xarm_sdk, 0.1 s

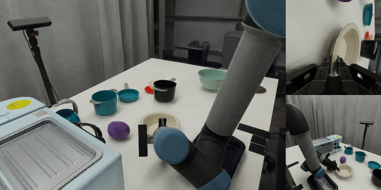R 569 -26 28, 41 -71 -57, 29 -49 82, 11. Camera 334 492 491, 45 -76 -46, -87 -50 -3
arm.set_servo_cartesian([568.8, -25.7, 28.5, 125.1, 0.4, 30.0])
arm.set_gripper_position(107)

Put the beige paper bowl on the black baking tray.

arm.set_servo_cartesian([570.0, -27.0, 35.9, 125.1, 0.4, 30.0])
